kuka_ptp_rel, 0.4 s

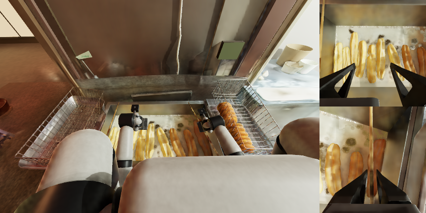R joints 14 18 -6 -112 -3 64 -5, 487 -225 177, 48 -5 -88, 18 -97 15, 22. L joints 21 9 0 -133 2 79 -1, 463 206 250, 50 0 -87, 0 -100 0, 89. Torso joints 720. Base. Camera 63 63 841, 68 0 -73, -1 -100 -2

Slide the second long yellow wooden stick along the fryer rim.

R: PTP_REL {A1 -0.14, A2 -0.02, A3 -0.05, A4 0.04, A5 -0.18, A6 -0.36, A7 -0.37}
R: GRIP(8.4)
